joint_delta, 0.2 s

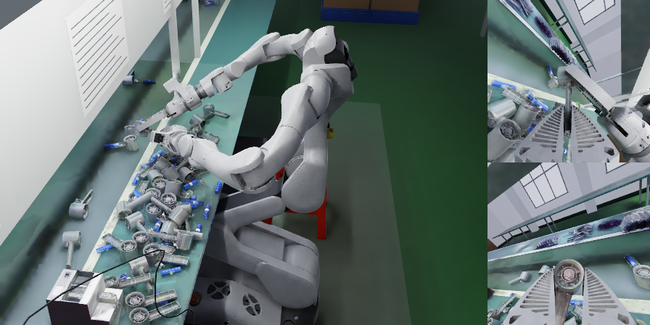R joints -34 -64 -70 -132 102 -1 -46, 371 -36 216, 82 38 -43, 22 -90 -38, 57. L joints 24 76 87 -128 -134 3 5, 287 -12 199, 53 -77 -36, -15 -50 85, 11. Base. Camera -227 1626 1234, 11 -82 -56, -99 -13 0

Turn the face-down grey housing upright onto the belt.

R563524501533542389473487 L534478507523466459437489 B500500500
